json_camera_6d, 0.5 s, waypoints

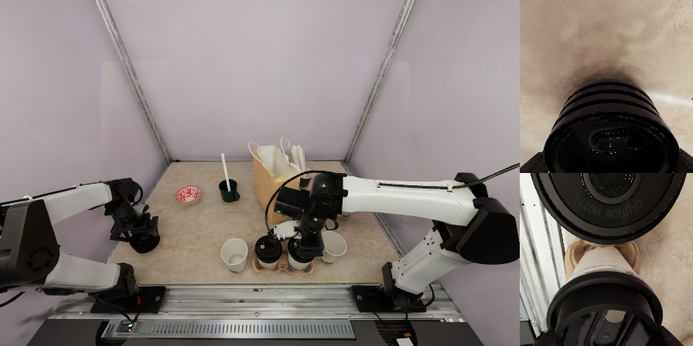R 133 223 531, -2 74 68, 1 -68 74, 70. L -446 239 647, -1 77 63, 97 -14 18, 94. Camera 663, 0 -77 -64
{"right": {"position": [0.133, 0.223, 0.531], "rotation": [-1.000, -0.020, -0.006, 0.010, -0.675, 0.737], "gripper": 0.070}, "left": {"position": [-0.446, 0.239, 0.647], "rotation": [-0.231, -0.616, 0.753, 0.973, -0.142, 0.183], "gripper": 0.094}}

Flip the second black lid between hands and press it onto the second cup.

{"right": {"position": [0.135, 0.242, 0.545], "rotation": [-0.999, 0.035, 0.037, 0.006, -0.655, 0.756], "gripper": 0.066}, "left": {"position": [-0.445, 0.238, 0.647], "rotation": [-0.223, -0.618, 0.754, 0.975, -0.138, 0.175], "gripper": 0.095}}
